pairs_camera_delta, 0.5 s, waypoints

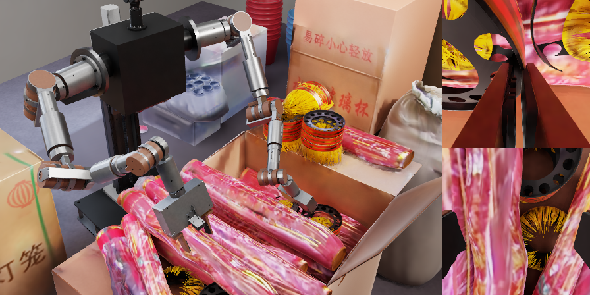R -64 242 1411, 32 86 40, -72 50 -49, 72. L 337 239 2124, 41 48 78, -69 -40 61, 4. Camera 1998, 0 -83 -56

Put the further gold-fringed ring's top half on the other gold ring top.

R: position x=+0 y=+0 z=+0 | L: position x=+42 y=-83 z=-115 rotation rx=-3.6 ry=-10.1 rz=-3.6 grip=-4
